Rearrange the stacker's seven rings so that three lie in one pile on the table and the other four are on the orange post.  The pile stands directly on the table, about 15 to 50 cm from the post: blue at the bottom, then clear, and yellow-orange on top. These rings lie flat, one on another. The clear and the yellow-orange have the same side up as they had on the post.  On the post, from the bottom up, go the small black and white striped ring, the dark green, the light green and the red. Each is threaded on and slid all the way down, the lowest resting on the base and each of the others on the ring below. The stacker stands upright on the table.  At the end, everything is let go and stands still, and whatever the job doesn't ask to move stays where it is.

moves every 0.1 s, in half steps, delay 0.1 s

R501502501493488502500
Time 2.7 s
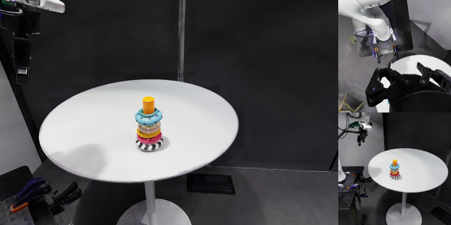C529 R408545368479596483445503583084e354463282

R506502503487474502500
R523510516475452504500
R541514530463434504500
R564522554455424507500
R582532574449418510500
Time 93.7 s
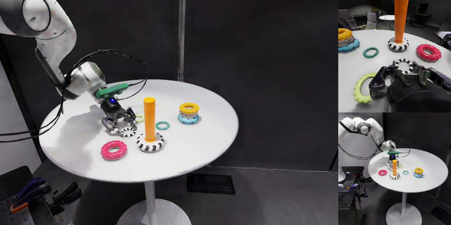C529 R460619420561550438429500429061e405503376

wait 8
R499470499
R501440499
R507386496
R514338491
R523308478
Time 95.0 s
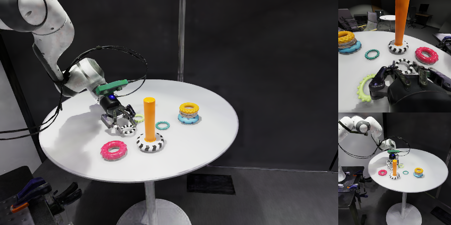C529 R460613420562550439430499429061e404498373

R530296468
R542302452
R550312443
R571336427
R588354415
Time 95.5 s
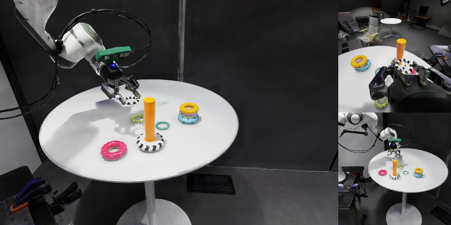C529 R467581418562550439430500429061e402481362

R592414413
R589464422
R569504447
R550522467498496496490
R529514489500494494490
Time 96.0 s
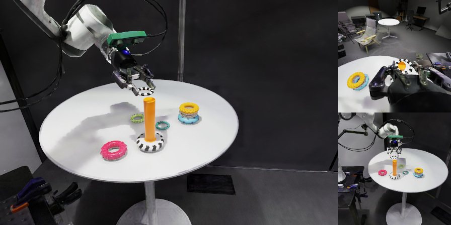C529 R482566403559551437428498431061e403471349

R519502504500496494490
R515492511501496493490
R515488514501498493490
R515488514501498493490
R513488512501498493490
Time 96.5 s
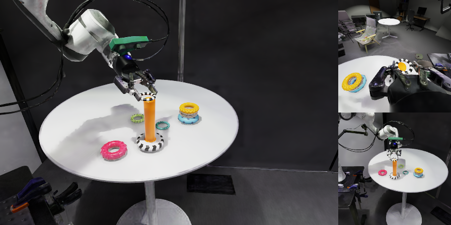C529 R483570400559551437428497430061e404471349

R512490511503498494490
R509492511
R506496508
R503498506
hold
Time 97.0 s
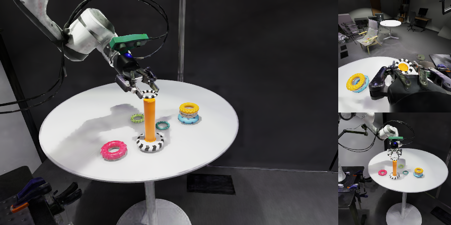C529 R485568401561550439429500429061e404471349

hold
hold
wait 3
R503508494
R504514490
R504520490
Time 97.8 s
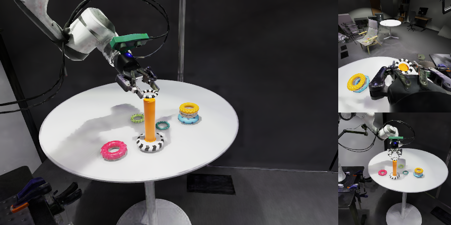C529 R485568401561550439429500429061e404471349

R504524493
R501528496
R500530497
R498536496
R498542496
